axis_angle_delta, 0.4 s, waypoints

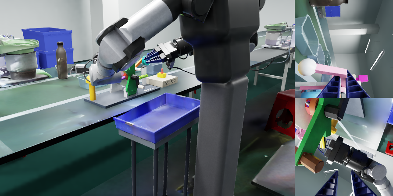R 310 60 212, 50 78 -38, -83 32 -45, 24. L 514 193 194, 87 -48 1, -1 0 100, 10. Camera -569 1004 473, 64 -69 -33, -73 -68 1

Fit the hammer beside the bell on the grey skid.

right position: 0.0 0.0 0.0; rotation: -0.98 -0.18 0.06 0.1
left position: 0.0 0.0 -0.7; rotation: 0.89 0.45 -0.05 0.1; gripper: 0.0
